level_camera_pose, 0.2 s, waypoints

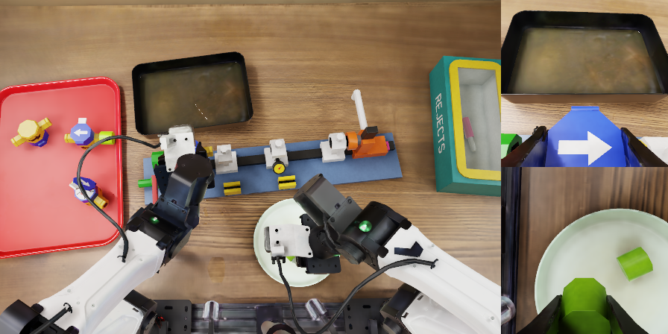R 89 807 94, -38 92 -7, -7 5 100, 28. L -123 779 293, -6 53 84, 99 -8 12, 45. Camera 906, 0 95 31, 100 0 0
R522702274462592493493505600028 L469695323494553584599492512045

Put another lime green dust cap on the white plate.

R525709273473596497497502600016 L468701323492555583599495513033
